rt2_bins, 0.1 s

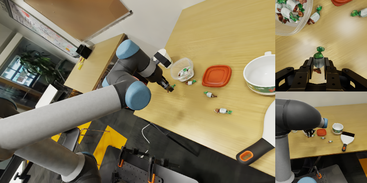R 533 -162 109, 0 0 -100, -69 -72 0, 18. Camera 241 -516 585, 36 71 -60, 27 -70 -67

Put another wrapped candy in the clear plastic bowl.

0 140 129 128 128 128 112 255
